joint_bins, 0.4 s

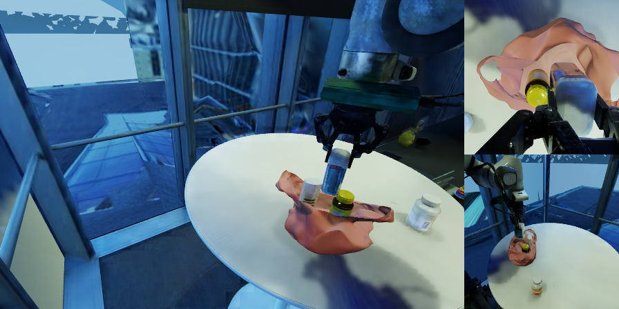R joints 8 3 3 -128 1 130 71, 519 102 223, 1 0 -100, 87 50 1, 41. Camera 273 532 458, 75 -47 -47, -52 -86 3

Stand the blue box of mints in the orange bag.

128 128 128 128 128 128 128 1
